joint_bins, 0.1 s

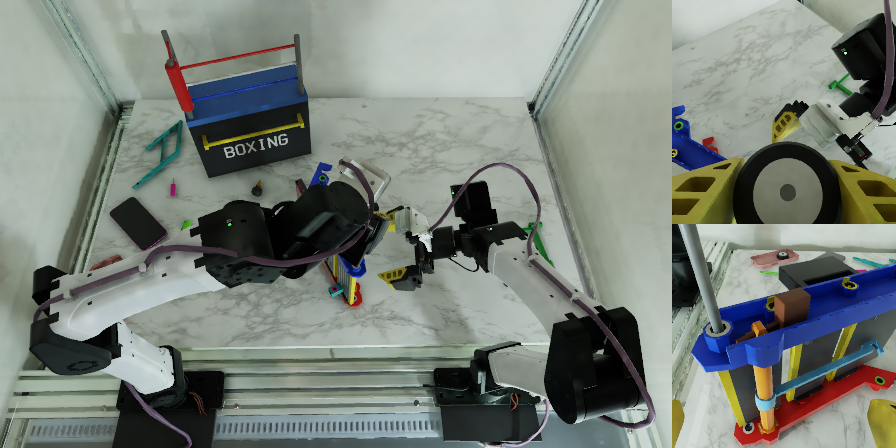R joints 14 70 40 -26 -65 -56, 214 -102 177, 4 94 -35, 100 -2 4, 93. L joints -74 86 100 -52 -30 -21, 187 -57 367, 65 -53 -54, -63 -78 0, 40. Camera -170 -5 946, 50 -1 -87, -1 -100 1

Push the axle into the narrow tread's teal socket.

128 128 128 128 128 128 254 128 128 128 128 128 128 0
